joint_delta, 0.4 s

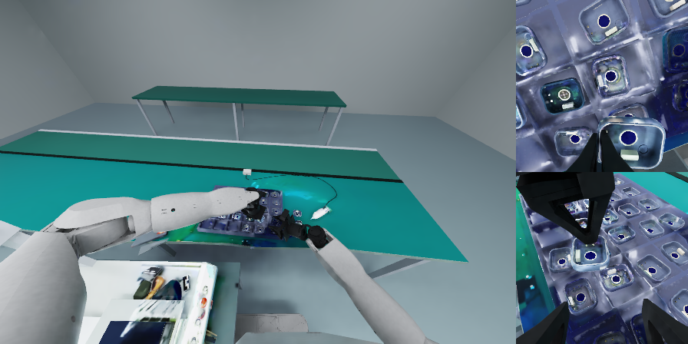R joints 4 -28 26 105 -12 -21 28, 493 -20 101, 50 76 -41, 83 -55 -1, 56. L joints 67 41 -97 -100 124 44 -53, 530 70 97, 14 -9 -99, -45 -89 1, 4. Torso joints -239. Base. Camera 158 59 777, 72 0 -70, 0 -100 0

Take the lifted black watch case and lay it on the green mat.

R479501513481501506520502 L518485479507488507523496 B500500500
